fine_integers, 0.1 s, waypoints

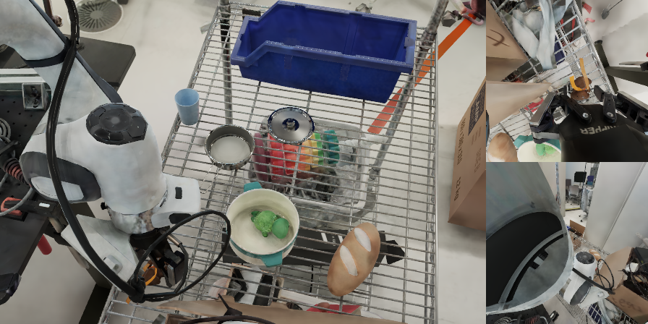R 564 -146 8, 5 -13 -99, -91 40 -10, 65. Camera 796 -420 823, -16 53 -83, 96 28 0
56412,-14627,837,16972,-26074,2121,6459

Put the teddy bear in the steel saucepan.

56412,-14627,837,16985,-26079,2094,1064
